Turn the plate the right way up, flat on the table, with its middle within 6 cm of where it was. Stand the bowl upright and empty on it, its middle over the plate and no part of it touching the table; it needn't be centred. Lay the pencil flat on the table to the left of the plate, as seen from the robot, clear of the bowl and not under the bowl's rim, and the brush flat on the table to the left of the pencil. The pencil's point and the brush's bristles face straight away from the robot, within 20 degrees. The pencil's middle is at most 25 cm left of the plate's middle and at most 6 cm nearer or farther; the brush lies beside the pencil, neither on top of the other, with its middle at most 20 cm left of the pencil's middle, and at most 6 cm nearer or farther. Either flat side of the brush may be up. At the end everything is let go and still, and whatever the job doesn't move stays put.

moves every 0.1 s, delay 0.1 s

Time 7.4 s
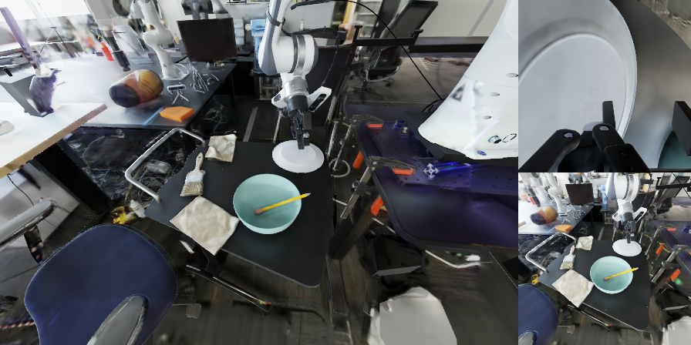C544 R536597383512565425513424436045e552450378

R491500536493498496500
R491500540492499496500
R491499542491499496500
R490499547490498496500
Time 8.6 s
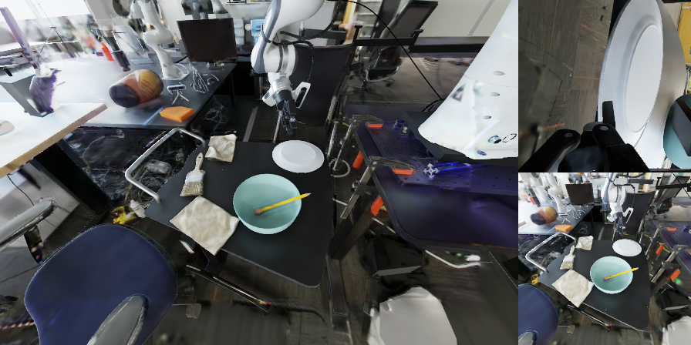C544 R530600414517549414511413452045e556478402

R495508512494498497500
R496508511495498497500
R497507510495499498500
R497505510496499498500
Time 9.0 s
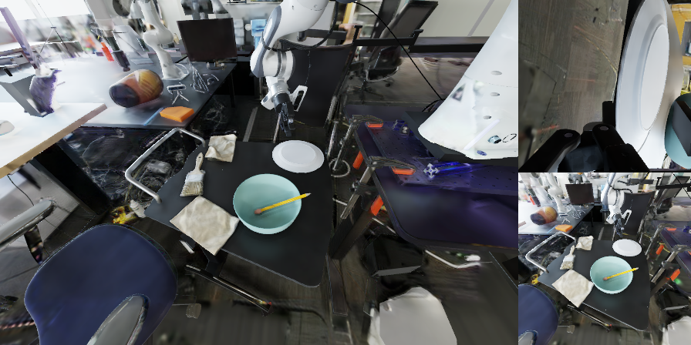C544 R529603416519545413511411456045e558487406

R497504510496499498500
R497503510496499497500
R498501508497499498500
R498499506497499498500
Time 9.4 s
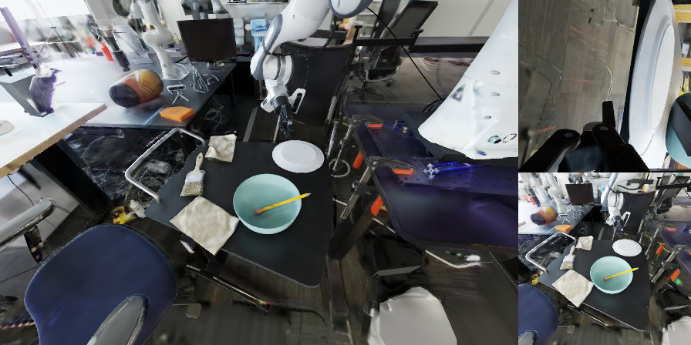C544 R529606418519542411510409459045e560493409

R499497505
R499495504
R499494503
R499494503
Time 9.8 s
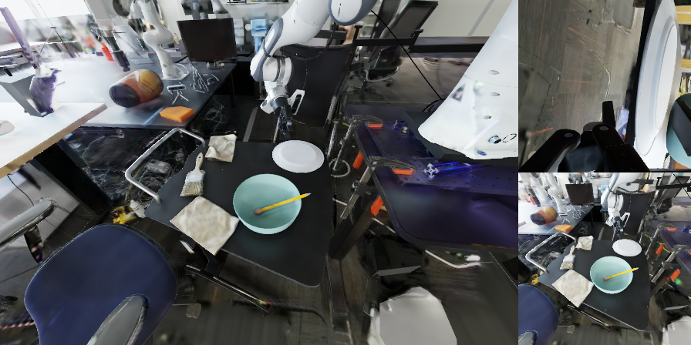C544 R529606419520541411510409460045e562496410

R499495503
R499497502
hold
hold
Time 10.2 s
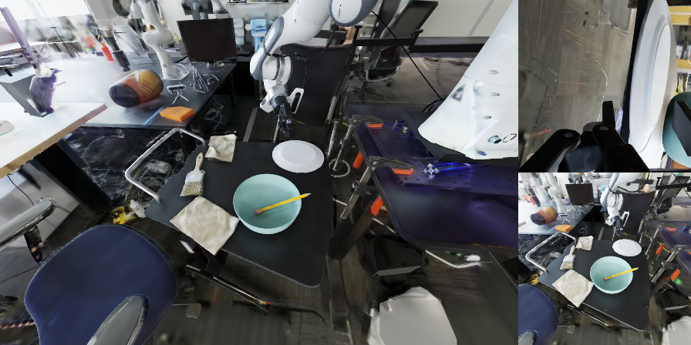C544 R528605420520540411509408461045e562497410

hold
hold
hold
hold
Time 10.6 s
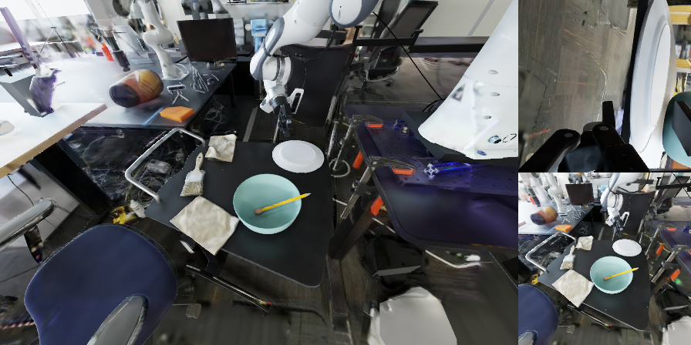C544 R528605419520540411509408461045e562497410

hold
R500503491
R500507482501501500500
R501510475501501500490
R502512471502501500490
R502508475502501501494
R501503480502502502500
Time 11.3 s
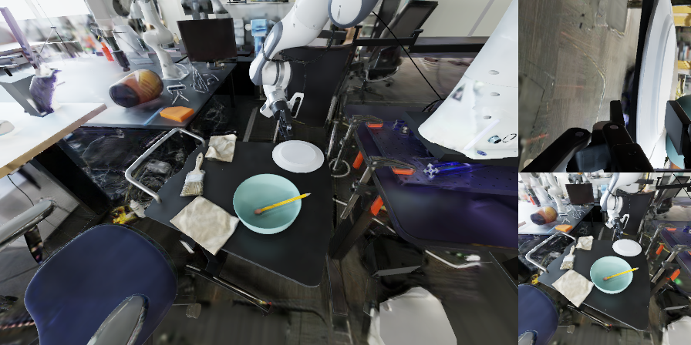C544 R529608414522539410507408462034e561497409

R500499486502502503500
R500497491502503503500
R499497494502503504465
R499497495502503504465
